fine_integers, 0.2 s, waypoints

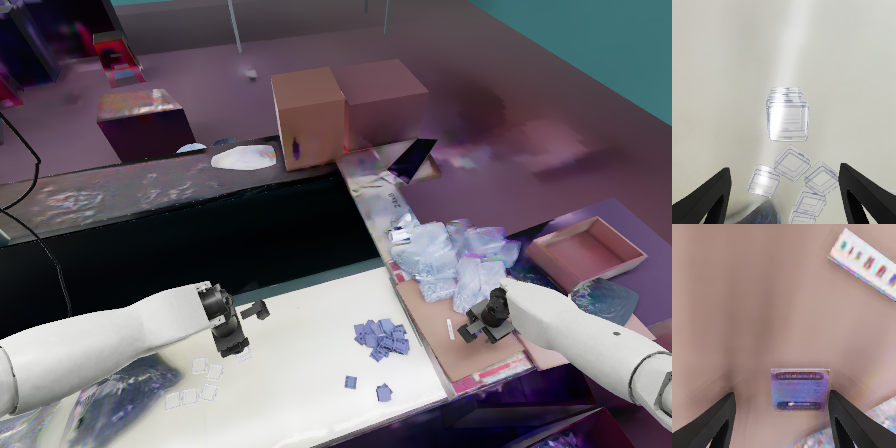R 537 -367 31, -1 -1 -100, 88 48 -2, 57. L 472 320 130, 1 0 -100, -88 -48 -1, 67. Base. Camera 161 59 980, 63 0 -77, 0 -100 0
53694,-36746,3081,-15915,-26979,208,5735,47236,31977,13007,-26995,16001,-175,6710,0,0,0

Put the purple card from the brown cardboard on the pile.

53694,-36746,3081,-15915,-26979,208,5158,47262,31976,13030,-26984,16008,-193,6852,0,0,-7
